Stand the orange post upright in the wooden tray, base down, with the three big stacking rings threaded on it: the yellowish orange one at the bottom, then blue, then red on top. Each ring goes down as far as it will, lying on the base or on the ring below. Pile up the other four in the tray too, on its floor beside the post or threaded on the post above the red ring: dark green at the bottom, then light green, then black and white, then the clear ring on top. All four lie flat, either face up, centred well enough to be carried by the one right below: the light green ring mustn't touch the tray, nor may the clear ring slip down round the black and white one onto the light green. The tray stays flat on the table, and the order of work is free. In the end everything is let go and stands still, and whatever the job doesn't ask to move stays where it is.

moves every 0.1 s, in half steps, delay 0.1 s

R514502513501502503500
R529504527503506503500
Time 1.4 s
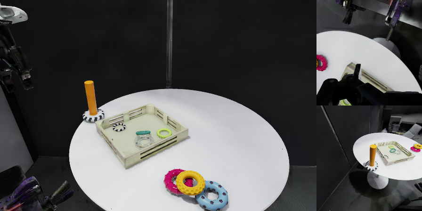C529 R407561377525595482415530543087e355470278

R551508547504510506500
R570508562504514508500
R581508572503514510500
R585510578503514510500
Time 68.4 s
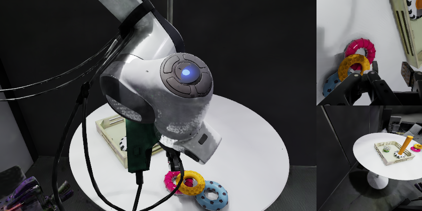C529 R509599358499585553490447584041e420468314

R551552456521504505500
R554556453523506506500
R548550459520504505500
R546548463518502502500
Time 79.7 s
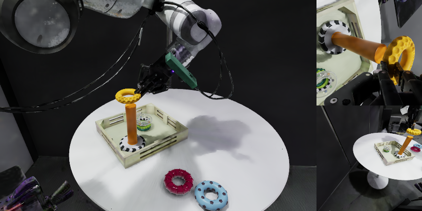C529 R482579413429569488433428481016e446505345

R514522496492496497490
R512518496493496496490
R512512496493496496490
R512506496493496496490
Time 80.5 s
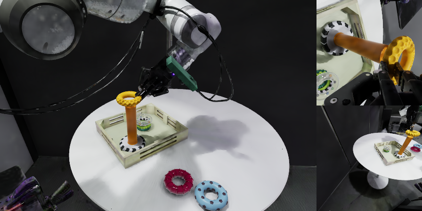C529 R482582413429569486434428480016e447507346

R504504499
R504502499
R502500501
hold
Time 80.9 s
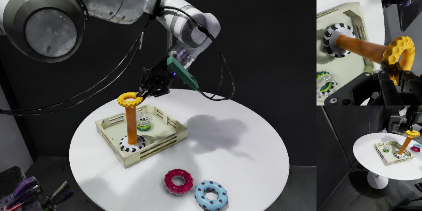C529 R483583412430570484433429480016e447509347

hold
hold
hold
hold
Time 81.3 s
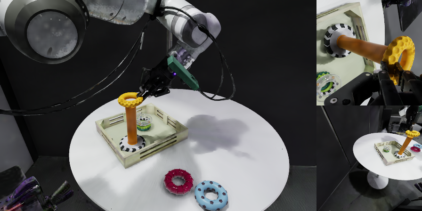C529 R483583412430570484433429481016e447509347

hold
R498512499
R498526499
R498538499
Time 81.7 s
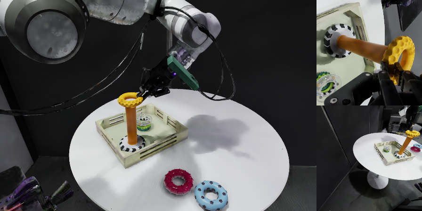C529 R483583412430570484433428481016e447509347

R498550499
R499564502
R501576503
R501590503
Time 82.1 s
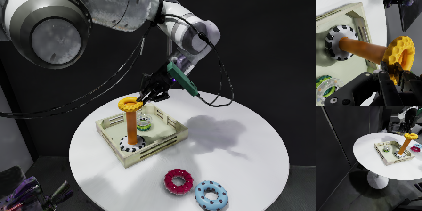C529 R483588412429569484434427482016e448512348

R499600502
R499602502
R500606500
R500602500505496498490
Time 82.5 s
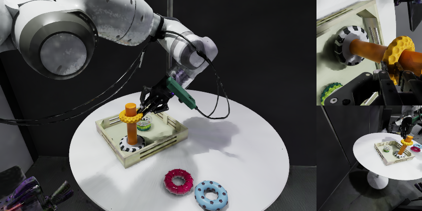C529 R483601413429568484433427484016e449517349

R503596499505496498490
R503574499505496498490
R506562500506496496490
R508552501506496496490
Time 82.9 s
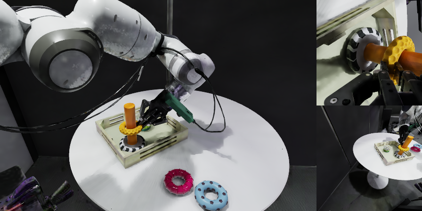C529 R481614413428568484434426485016e450523350

R510546501506494496490
R510542501506494496490
R510536501506494496490
R512532502506496496490
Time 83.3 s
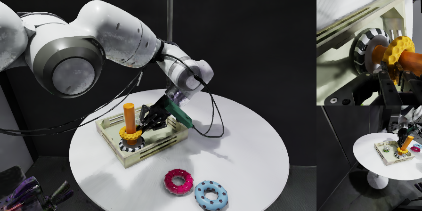C529 R481619413428568484434426485016e451525350

R512530502506496494490
R512532502506496494490
R510532501506494496490
R509534499506494496490
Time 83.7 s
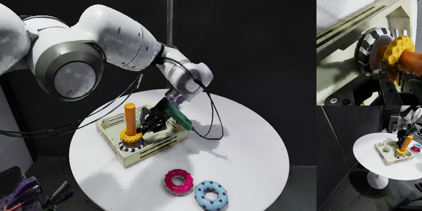C529 R481622413428568484434427485016e451527350

R511530499506494496490
R511524499506496496490
R513518500506496496490
R513514500506496496490
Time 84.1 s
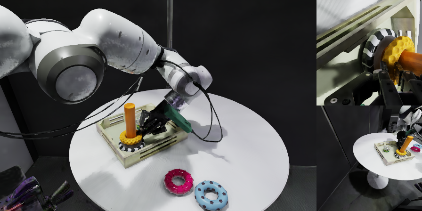C529 R481624413428568484434426485016e451528351

R513512500506496496490
R513512500506496496490
R508510501506496496490
R504508501
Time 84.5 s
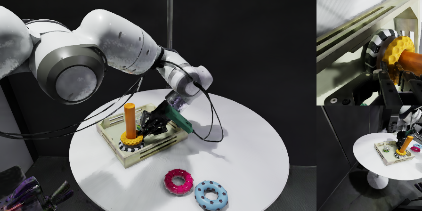C529 R482625413429569484433427483016e451529351

R502504501
hold
hold
hold
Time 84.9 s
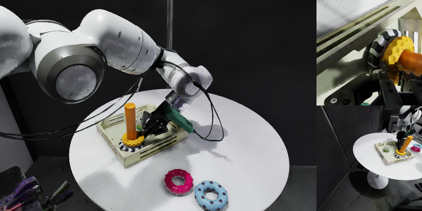C529 R483626413430570485433429481016e451529351

R496498499
R496498499
R496498499
R496498499
R496496499
R498496499
R498494499
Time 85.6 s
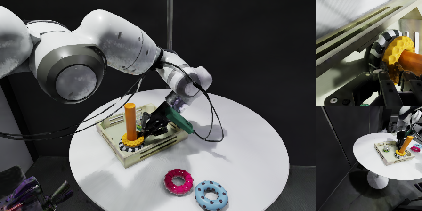C529 R483626413430570484433429481016e451529351

R500494500
R498494499
R502494501499500502520
R506494500499500502520
R506496500499500502520
R506496500499500502513
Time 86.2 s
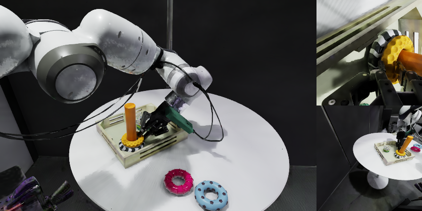C529 R483626413430570484433429481027e451529351

R518484504
R530472506
R550454502499504502500
R565448497499506502500
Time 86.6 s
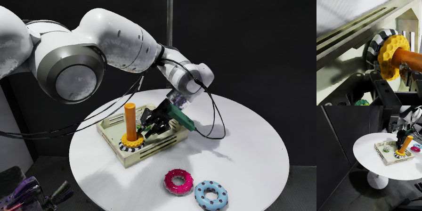C529 R485622413430570484433429480036e451529351

R569454477497518501500
R569462460497528501500
R558472448497534501500
R550466439497536503500
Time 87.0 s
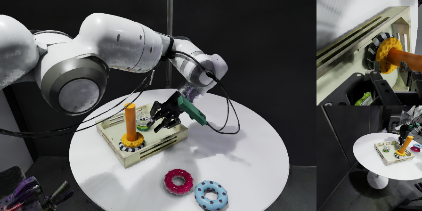C529 R495614410430571489431430484036e453533349

R545458437497538503500
R538454437495538502500
R537452436495540502500
R535454436495540502500
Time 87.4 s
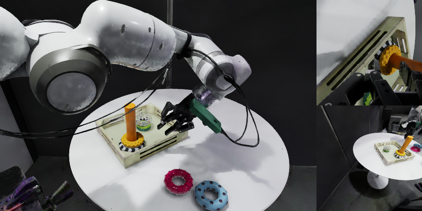C529 R504609400429570501430429495036e457526340

R533456435495540502500
R536464432495540502500
R539472431495540502500
R538478433495540502500
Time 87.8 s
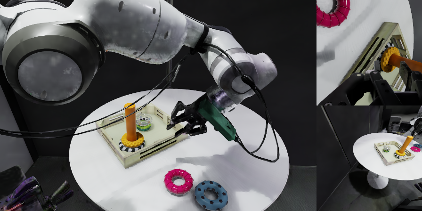C529 R512602389430570513430429509036e459518330

R540488433495540502500
R542494434497540503500
R544498435497540503500
R547502436497540503500
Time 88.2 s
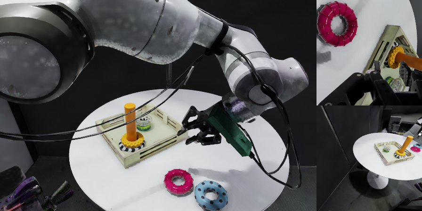C529 R520600376434571525433429521036e459513322

R550506435497540503500
R549506437497540503500
R549516438497540503500
R550524441497540503500
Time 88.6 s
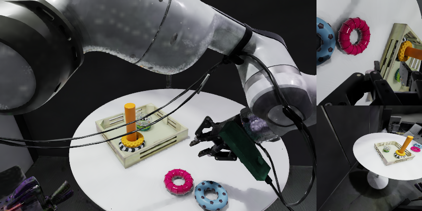C529 R528601364439571536438429534036e460513315

R549532445497540503500
R548540447499538504500
R550548447499538504500
R551554450499538504500
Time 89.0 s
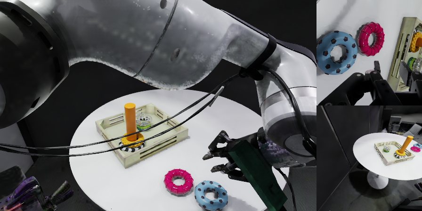C529 R535604353447571546445430545036e461513308

R554558449499540504500
R552558452499538504500
R548554457499536504500
R542544470501530504500
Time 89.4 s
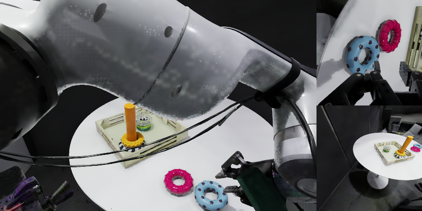C529 R542611343456571554453430554036e462516303

R537538479501526504500
R534534486499522504500
R533532490499520504500
R531530496499518502500
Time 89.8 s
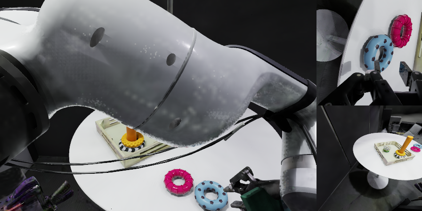C529 R546616337461571559460430559036e463518299

R528526497499516502500
R525522500501514503500
R518522508501510504500
R514524513501508504500
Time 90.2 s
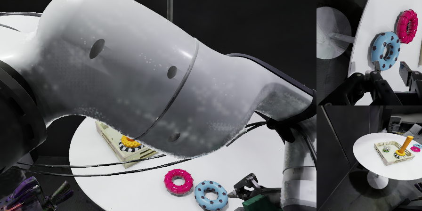C529 R548618335465571561463430561036e463519298

R512528519499506502500
R512528521499506502500
R512524521
R510520520
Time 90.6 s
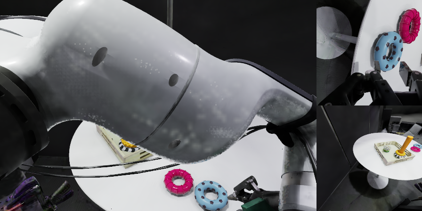C529 R548620335465571561464430562036e463520298

R511516518
R511514517
R511512517
R511512517
R509512516
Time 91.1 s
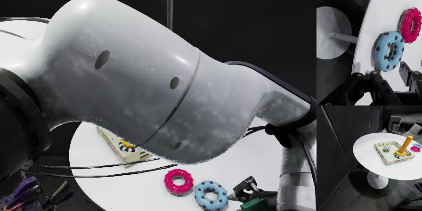C529 R548621335465571561465430562036e463521298

R509508511
R508504507
R506500502
R503498499
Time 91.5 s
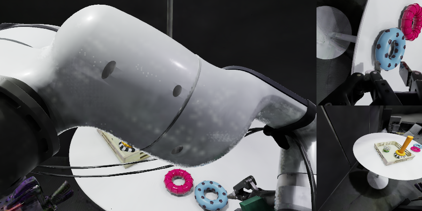C529 R549622337466571561466430562036e464523299

R499496497
R497496497
R496498499
R496498499
R496498499
R496498499
R496498499
R496498499
R487508508
R477518518
R470528526
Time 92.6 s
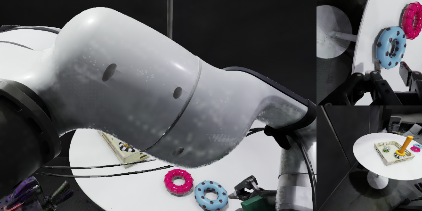C529 R549623338466571562466430562036e464523299

R468536531
R472536533
R474536533
R478528528
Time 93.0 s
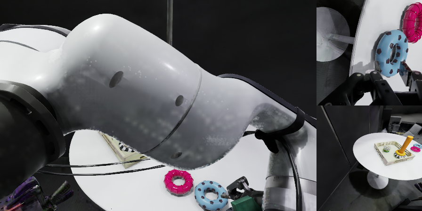C529 R546627342465570562468428562036e464523300

R482522521
R484516516
R488514511500498494500
R489510507500498494500
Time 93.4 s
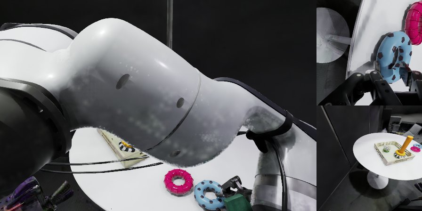C529 R544631345465570562469428563036e464523301

R490506503500496494500
R493508502500496494500
R493514502500496494500
R493514502500496494500
R495514502500498494500
R495512502500498494494
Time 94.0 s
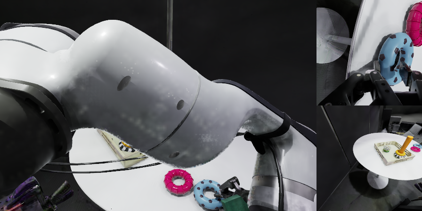C529 R543632346464570562469428562036e464523301

R497510503500498494494
R497510503500496494464
R497510503500496494468
R497488503499498496470
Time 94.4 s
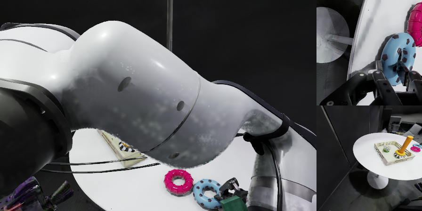C529 R543633346465570563468428562028e464523301

R496470501499498497473
R485430507498500499473
R474392514498498499473
R454362531
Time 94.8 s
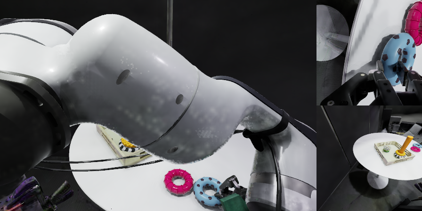C529 R544630347466570563466429561027e463520302

R435348543
R419346552
R408350553496502505490
R406356552496504505490
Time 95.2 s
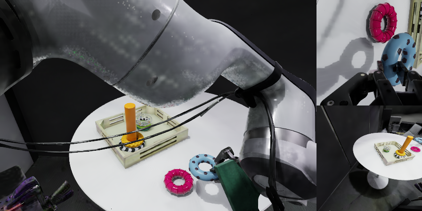C529 R538610354465570563464428559027e457504304

R407360549496506505490
R404370552496506505490
R400378557497506503490
R400410559495506502490
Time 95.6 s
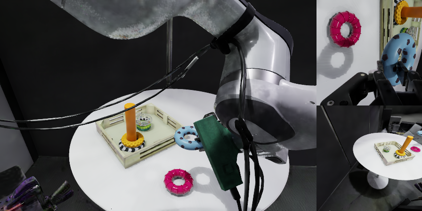C529 R527591363464569563464427559027e446488307

R403438560495506502490
R407460557495506502490
R430476537495506502490
R435482537495506502490
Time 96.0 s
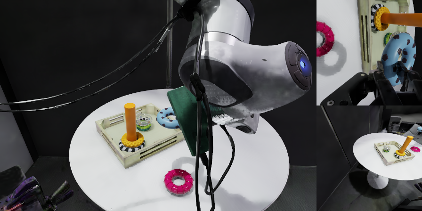C529 R514582373464569563465427559027e436478309

R435482541497506503490
R429482552497506503490
R443482542497506501490
R440480545496504501490
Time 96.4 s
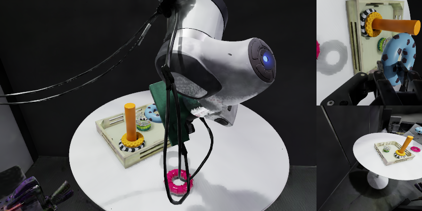C529 R505582380464568563466427559027e430474311

R438478546496506501490
R431476554497506501490
R443478542497506501490
R441478543496504501490
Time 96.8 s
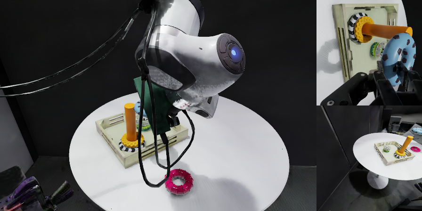C529 R496581388463568564466427559027e425471314

R441478543496504501490
R441476548497506501490
R447478543497506501490
R454480535
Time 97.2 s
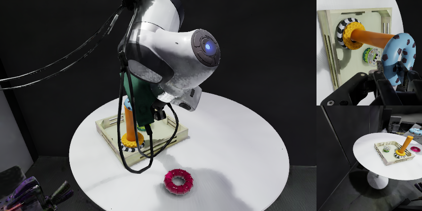C529 R488581395463568564466427559027e420468315

R463482528
R471484524
R476484521
R481484519
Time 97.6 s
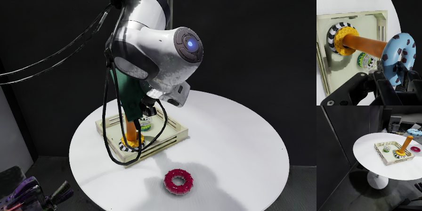C529 R482581400464568564466427559027e417467317

R488484515
R492488512
R496494511
R497498509
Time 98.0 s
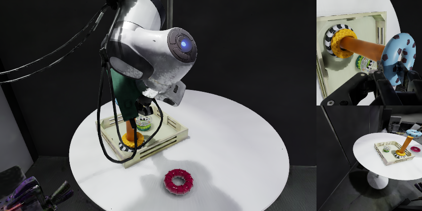C529 R480581401464568563466427559027e416466317

R497498509
R499494510
R502492511
R503488510
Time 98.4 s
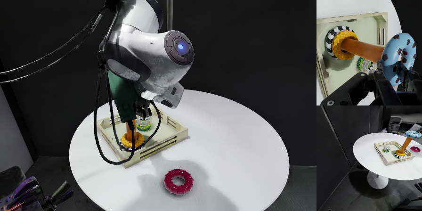C529 R479583401464569563467427560027e416466317

R505488510
R505488510
R505488510
R503488510
R504488508
R504488506
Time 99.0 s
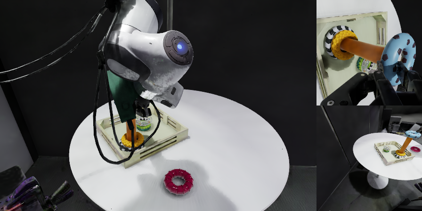C529 R479583402464569563467427560027e416466317

R505490504
R504494501
hold
hold
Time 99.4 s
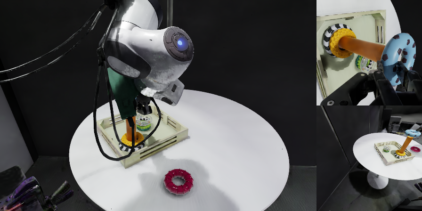C529 R479581402465569564468427561027e415466317

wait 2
R498514499
R498528499
R498540499
R498552499
R498562499
R500566500
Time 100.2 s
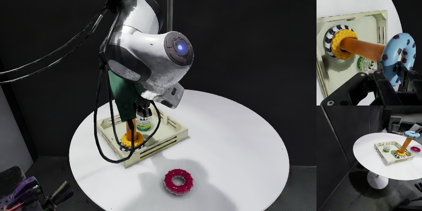C529 R479584402465569563469427561027e417467318

R500582500
R499596502
R499588502
R497596501503496497490
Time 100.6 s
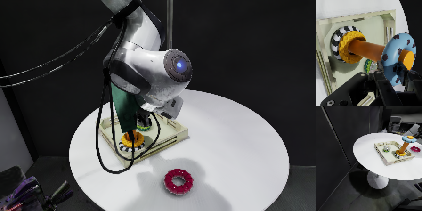C529 R479594402465569563469428562027e422470319

R499594504503496497490
R501590504503496497490
R504572506505496498490
R506562508506496496490
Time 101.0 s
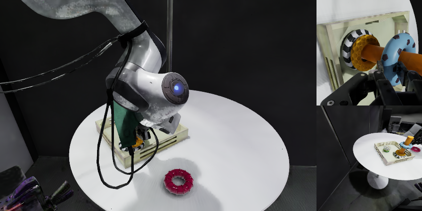C529 R478606402464569562470428562027e429474321

R508554507506498496490
R508550507504498495490
R506546506504498495490
R504536508504496495490
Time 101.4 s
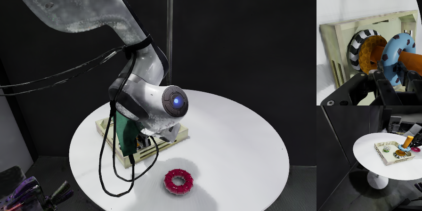C529 R478612402464569563470428562027e433478322

R504532506503496497490
R504532506503496497490
R504534506503496497490
R503536503504496495490
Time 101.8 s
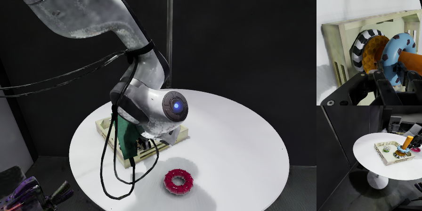C529 R478615402464569563470427562027e435479322

R503536503504496495490
R503530503504498495490
R505524504
R505518504
